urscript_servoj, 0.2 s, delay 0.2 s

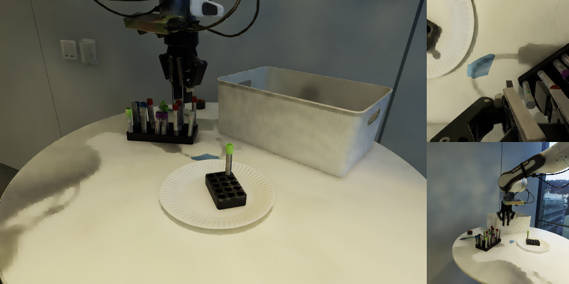R joints 3 -7 -7 -119 -2 113 18, 520 -40 147, 0 0 -100, 36 93 0, 30. Camera -57 -355 346, 83 34 -44, 39 -92 3
servoj([0.0512, -0.1178, -0.1156, -2.0738, -0.0379, 1.9723, 0.3124])
rq_move(167)

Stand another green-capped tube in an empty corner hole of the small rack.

servoj([0.0954, 0.0159, -0.0673, -1.9366, -0.0156, 1.9584, 0.4070])
rq_move(169)
